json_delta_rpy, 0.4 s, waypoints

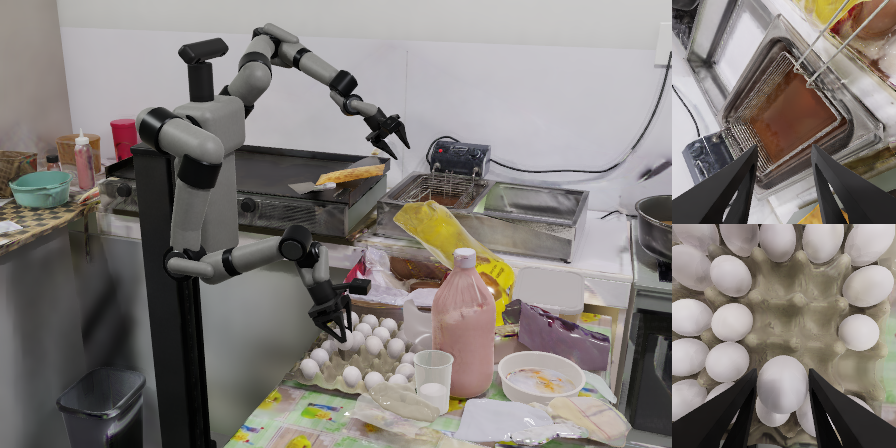R 424 -199 86, 47 2 -88, 4 -100 0, 42. L 396 367 367, 60 16 -78, -59 -56 -58, 45. Camera 898 -1602 888, -31 89 -34, 94 33 0

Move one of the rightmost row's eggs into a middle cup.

{"right": {"position": {"x": 2.7, "y": 12.2, "z": -4.0}, "rotation": {"roll": -0.5, "pitch": 0.5, "yaw": -0.5}, "grip": 0.43}, "left": {"position": {"x": 0.0, "y": -0.1, "z": 0.0}}}
